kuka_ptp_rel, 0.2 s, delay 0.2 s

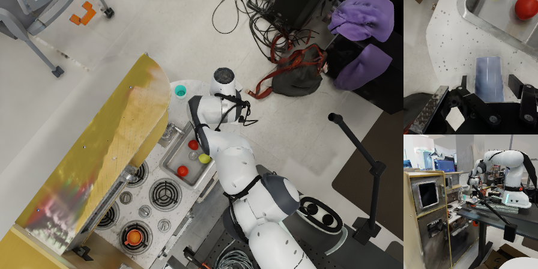R joints -15 83 -28 -57 41 123 10, 597 -351 86, -9 15 -98, 85 53 0, 70. Camera 454 -63 1562, 10 -12 -99, -79 -62 0

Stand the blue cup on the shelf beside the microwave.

PTP_REL {A1 -0.27, A2 0.43, A3 0.03, A4 0.78, A5 -0.04, A6 -0.15, A7 0.12}
GRIP(66.2)
